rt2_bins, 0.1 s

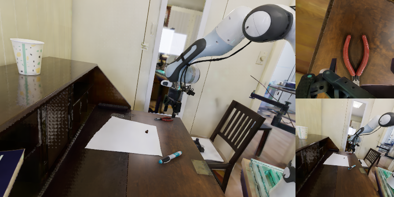R 537 -340 32, 2 4 -100, -75 67 1, 85. Camera 360 595 424, 31 -89 -32, -91 -38 17

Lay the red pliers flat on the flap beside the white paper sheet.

0 128 128 125 128 128 129 0
